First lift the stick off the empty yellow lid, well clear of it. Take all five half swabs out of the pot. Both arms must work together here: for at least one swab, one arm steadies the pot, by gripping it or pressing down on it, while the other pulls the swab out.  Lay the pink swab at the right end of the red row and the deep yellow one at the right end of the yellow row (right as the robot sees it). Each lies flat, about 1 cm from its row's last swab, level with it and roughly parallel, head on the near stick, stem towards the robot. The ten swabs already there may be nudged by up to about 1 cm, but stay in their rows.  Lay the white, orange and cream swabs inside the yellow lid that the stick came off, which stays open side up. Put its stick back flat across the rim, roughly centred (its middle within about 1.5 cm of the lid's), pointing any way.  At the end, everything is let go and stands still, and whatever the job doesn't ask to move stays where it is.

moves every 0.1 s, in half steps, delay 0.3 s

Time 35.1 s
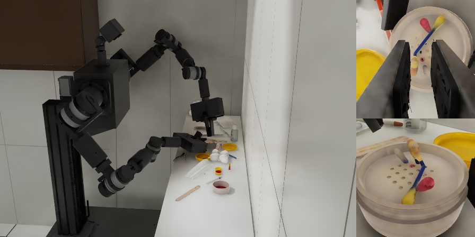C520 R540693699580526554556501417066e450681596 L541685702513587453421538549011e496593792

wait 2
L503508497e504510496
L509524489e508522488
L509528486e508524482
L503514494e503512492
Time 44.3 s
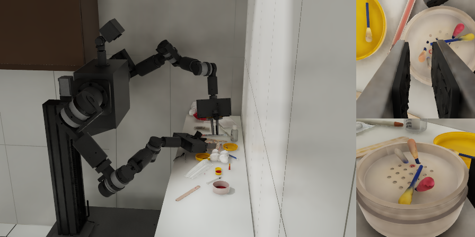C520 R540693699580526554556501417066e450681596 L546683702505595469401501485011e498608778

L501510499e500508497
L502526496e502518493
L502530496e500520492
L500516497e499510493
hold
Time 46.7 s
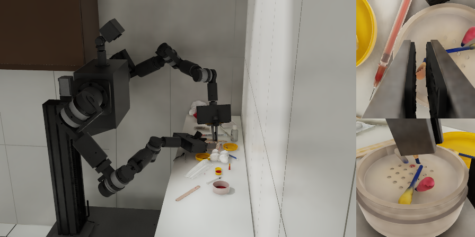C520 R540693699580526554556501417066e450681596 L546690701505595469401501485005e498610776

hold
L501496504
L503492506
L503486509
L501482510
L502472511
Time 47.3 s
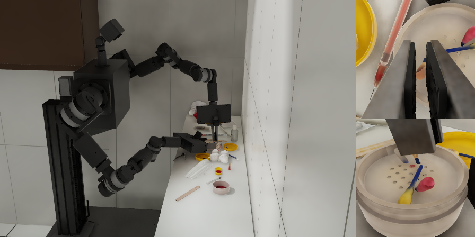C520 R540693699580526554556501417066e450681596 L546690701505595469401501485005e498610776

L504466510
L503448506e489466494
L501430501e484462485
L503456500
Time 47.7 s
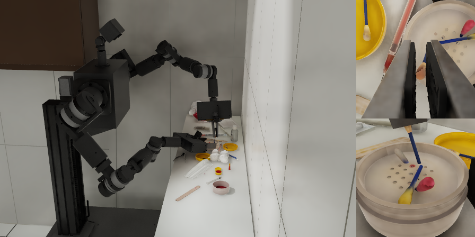C520 R540692699580526554556501417066e450681596 L546685703505595469401501485005e498606778

L499492499
hold
hold
hold
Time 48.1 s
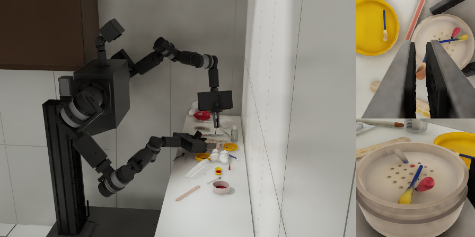C520 R540692699580526554556501417066e450681596 L547674703506595469401501485005e496601777

hold
L511506498497496497500e503506503
L539526489492488491500e510518510
L563542477484482485500e515532516
L568546470478482482500e518538522
L558536471478484485500e515534522
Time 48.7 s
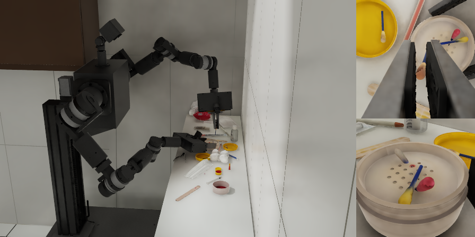C520 R540692699580526554556501417066e450681596 L549676702508594467402502483005e496602778

L536522480486490491500e509524513
L513508493494498497500e504510504
hold
hold
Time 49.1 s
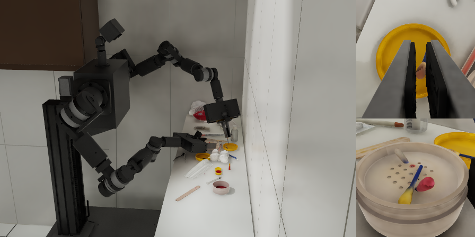C520 R540692699580526554556501417066e450681596 L561685697523587457405510470005e499608781

hold
hold
L501512501
L504522502
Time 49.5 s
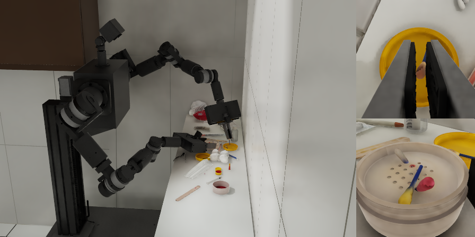C520 R540692699580526554556501417066e450681596 L562685697524586456405510469005e500610782

L503518500
L500514500
L500516500
L500512503e499494499
L498506504e497490500
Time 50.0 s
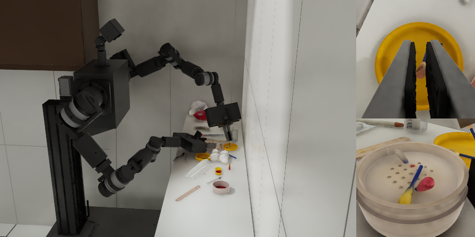C520 R540692699580526554556501417066e450681596 L563689697523586455405509469005e500612782

L497506506
L498510510
L500512511
L498512510
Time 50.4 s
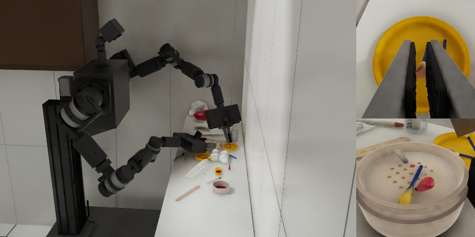C520 R540692699580526554556501417066e450681596 L563691697524586455405510469005e500611782

L500508506
hold
L500500500500500500514
L500500500500500500505
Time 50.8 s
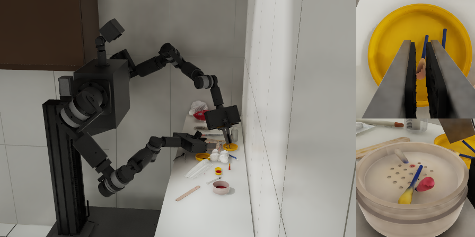C520 R540692699580526554556501417066e450681596 L562693699524586455405510469004e500611784

hold
hold
hold
hold
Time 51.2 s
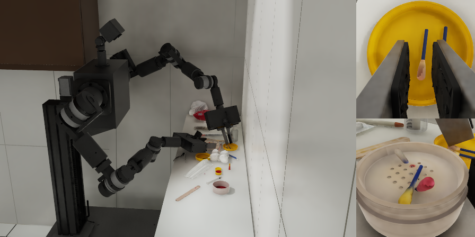C520 R540692699580526554556501417066e450681596 L562693699524586455405510469011e501611784

hold
L500486500
L499474501
L489440500
L477410499
L486442499
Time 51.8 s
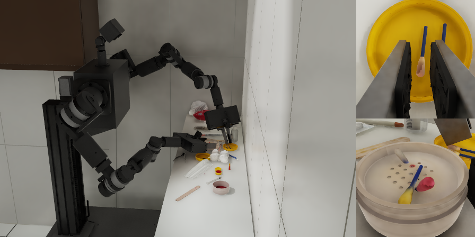C520 R540692699580526554556501417066e450681596 L562692700524586455405510469010e500610784

L497484500
hold
hold
hold
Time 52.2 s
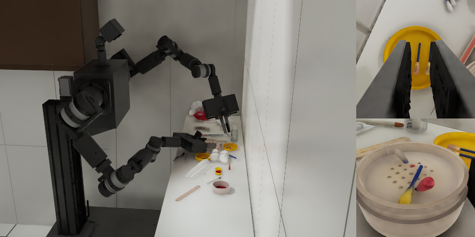C520 R540692699580526554556501417066e450681596 L559679699524586455405510469010e499602786

L494504500504504499500e500502494
L477512502517520498500e498508483
L456518508528538498500e497516470
L441522513533546500500e497520465
L437522518532548503500e496524463
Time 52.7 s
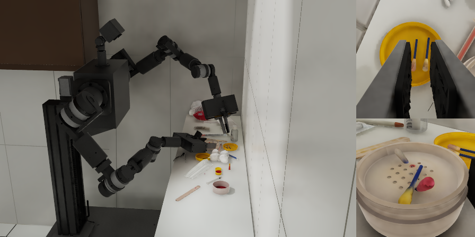C520 R540692699580526554556501417066e450681596 L558680700522588457404511473010e499602785

L444516519527542505500e494522467
L463508513515526505500e497512479
L486504505506510503500e497506491
hold
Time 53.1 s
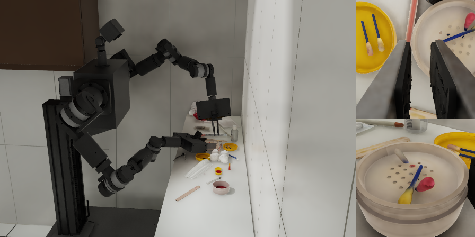C520 R540692699580526554556501417066e450681596 L546684703510596473401513510010e498606778

hold
hold
hold
L500508497e500504497
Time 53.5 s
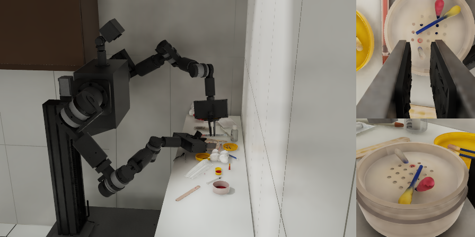C520 R540692699580526554556501417066e450681596 L543685704506597477402511519010e498608776

L502524496e500514494
L501526499e502516496
L500512500e501508499
hold
hold
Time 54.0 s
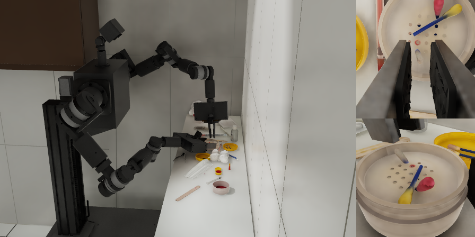C520 R540692699580526554556501417066e450681596 L543688703506597477402510519010e498609775

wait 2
L500506497
L502510496
L502512496
L502512496e493490487
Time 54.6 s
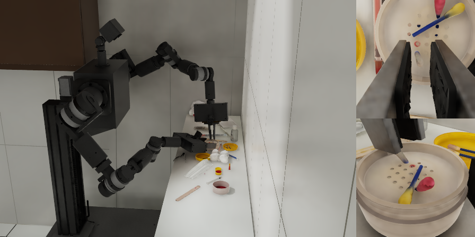C520 R540692699580526554556501417066e450681596 L543689703506597477402510519010e498610775

L500506497e493486490
hold
L500500500500500500495
L500500500500500500495
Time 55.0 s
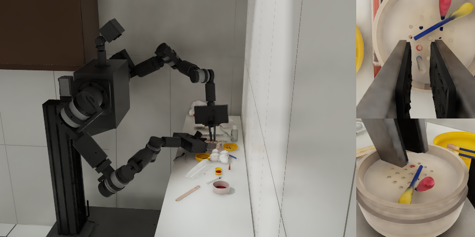C520 R540693699580526554556501417066e450681596 L543691703506597477402510519009e497610774

hold
hold
hold
hold
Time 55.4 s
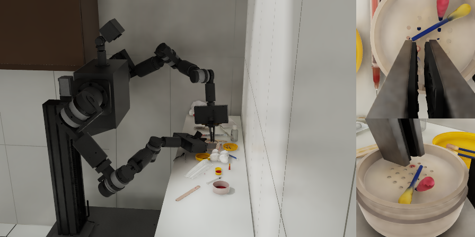C520 R540693699580526554556500417066e450681596 L543691702506597477402510519003e497609774

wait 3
L498496504
L498490507
L497484511
L497482514
L497474514
L495470515e494462511
L497448508e486456499
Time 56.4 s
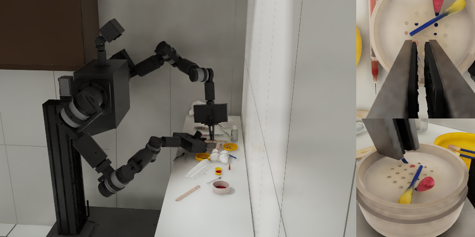C520 R540692699580526554556501417066e450681596 L542689704506597477402510519003e497607775

L497424500
L501454499
L500490500
hold
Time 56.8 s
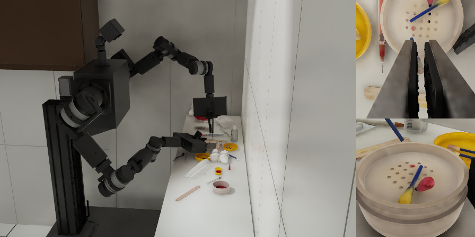C520 R540692699580526554556501417066e450681596 L542680707506597477402510519003e496600777

hold
hold
hold
L507504499499496499500e501504499
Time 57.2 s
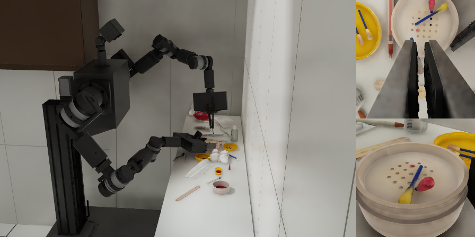C520 R540692699580526554556501417066e450681596 L542676706506597477402511519003e495598777

L527514494496484496500e504512502
L548524490492470491500e510522505
L561532487488462490500e514530512
L569534483482460489500e514534512
L566532483479462489500e514534515
L554526482481468491500e512532513
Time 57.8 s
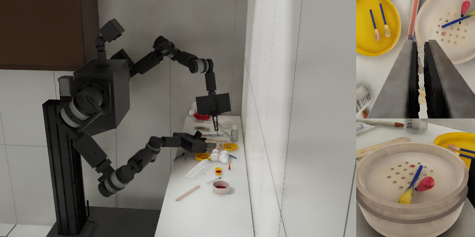C520 R540692699580526554556501417066e450681596 L549680705515595474401516502002e496601778

L540518484483476494500e508526509
L500500500500500500500
L500500500500500500500
L510502493494492500500
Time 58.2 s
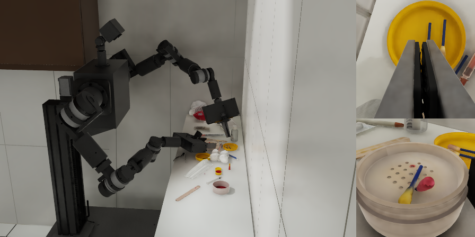C520 R540692699580526554556501417066e450681596 L563686700530589466407520470000e499608780

L504502499
hold
hold
hold
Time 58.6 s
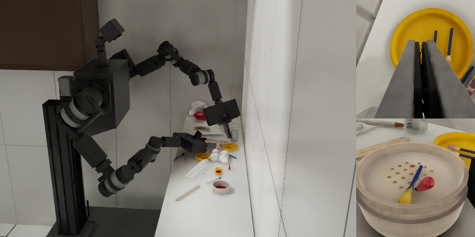C520 R540692699580526554556501417066e450681596 L563686700530589465407520470000e499608781

L483476502500500500510
L467450503500500500510
L483464502
L499490501e494482500
Le496490498
hold
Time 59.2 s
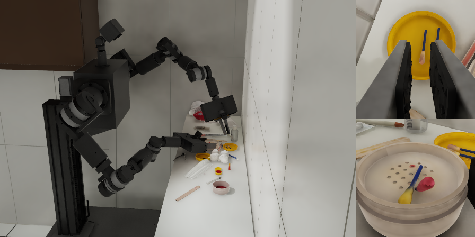C520 R540692699580526554556501417066e450681596 L560680700530589465407520470009e499604783

hold
L497504500500502500500e501500501
L490510501498506504500e501502504
L481516504498512510500e504506507
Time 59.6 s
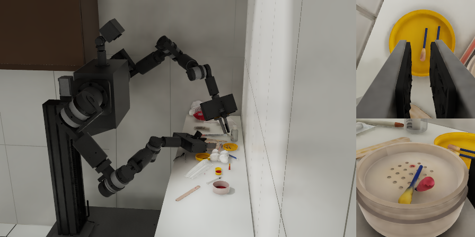C520 R540692699580526554556501417066e450681596 L559680701530589466407520469009e498602783

L474522505498516513500e505508509
L467526503494518514500e507510513
L462526500491520517500e507512516
L461520496488522517500e508514514
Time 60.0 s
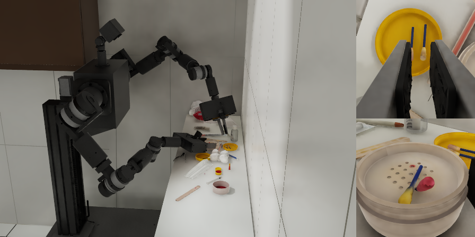C520 R540692699580526554556501417066e450681596 L556682701524590463404516477009e499602784

L459514494484524515500e508516517
L462508492480524513500e506516519
L466502487478520512500e507516516
L471496486478518509500e505514514
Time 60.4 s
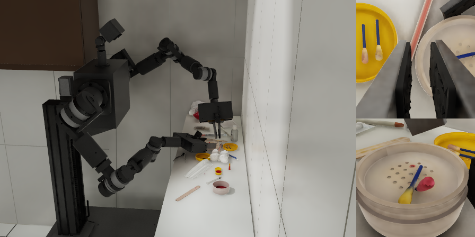C520 R540692699580526554556501417066e450681596 L548687701506588454400504493009e500605787

L478492488480516508500e505512512
L483490488483512505500e504512510
L489492491486508502500e504508510
L496494496490504501500e501502507
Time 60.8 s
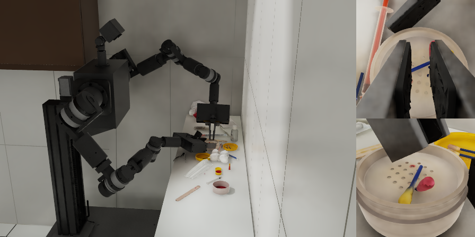C520 R540692699580526554556501417066e450681596 L541687698491580440401496510009e501608791

Le500500503
hold
hold
hold
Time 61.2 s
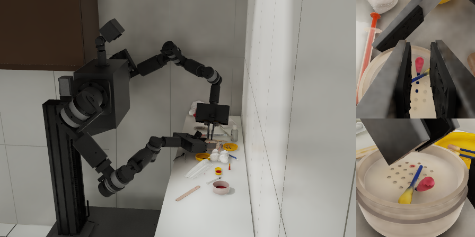C520 R540692699580526554556501417066e450681596 L539686697486574434401496516009e502610792

hold
L499500499
L499502499
L500504497
L499504496
L499504496
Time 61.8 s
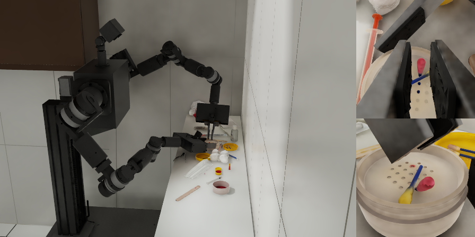C520 R540692699580526554556501417066e450681596 L539686697487574434401496515009e502610792

L500504497
L499504499
L497504497
L499504496
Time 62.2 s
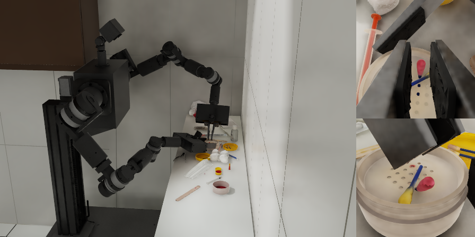C520 R540692699580526554556501417066e450681596 L539686696487574434401496515009e502610792

L499504496
L497504497
L499504499
L500504497
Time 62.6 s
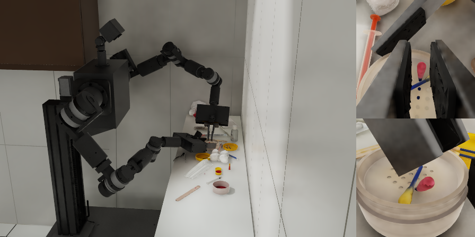C520 R540692699580526554556501417066e450681596 L539687695487574434401496515009e502611791

L499504496
L499504496
L499504496
L497504497
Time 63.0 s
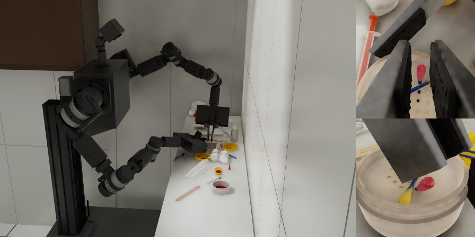C520 R540692699580526554556501417066e450681596 L539688695486574434401496515009e502611791

L497504497
L500504497
L500504497
L497504497
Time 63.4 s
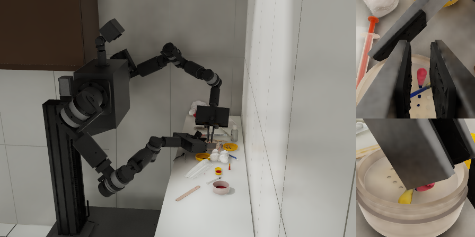C520 R540692699580526554556501417066e450681596 L539688694487573433401496515009e502612790

L497504497
L499504496
L499504496
hold
hold
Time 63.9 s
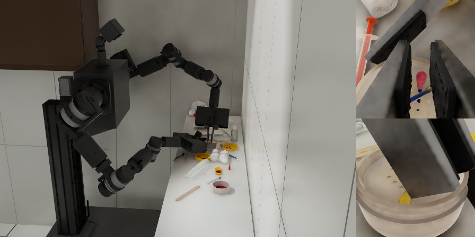C520 R540692699580526554556501417066e450681596 L538689693486573434401496515009e502612790

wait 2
L500502506
L501504510
L502502511
L501500513
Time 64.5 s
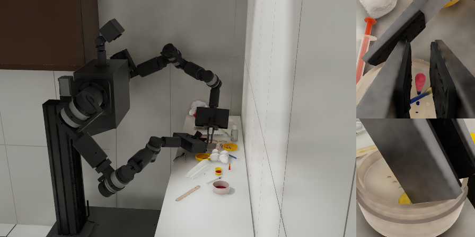C520 R540693699580526554556501417066e450681596 L538689693487573434401496515009e502613789

L501500510
L501500507
L501500507
L503500509
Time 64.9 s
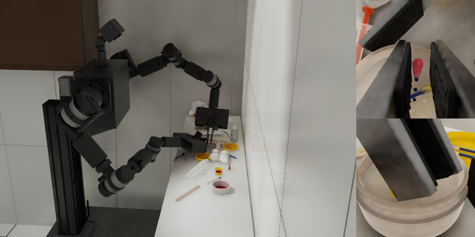C520 R540693699580526554556501417066e450681596 L538690695486573434401495515009e502612791

L500500506
L499500499
L500500494
L500500494
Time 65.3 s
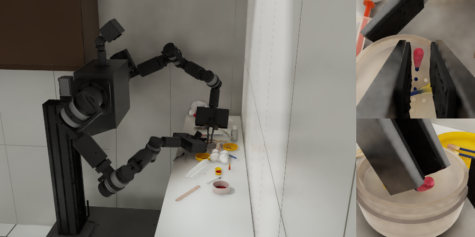C520 R540693699580526554556501417066e450681596 L538691697486573434401495515009e502612792

L499500496
L499500496
L500498494
L499500496
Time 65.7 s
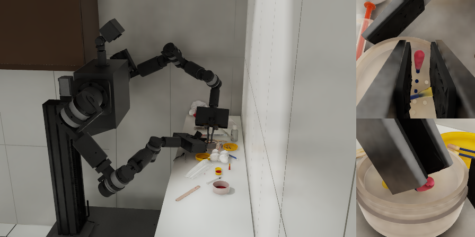C520 R540693699580526554556501417066e450681596 L538690696486574434401496515009e502612792

L500500497
L499500496
L499500496
L499500496
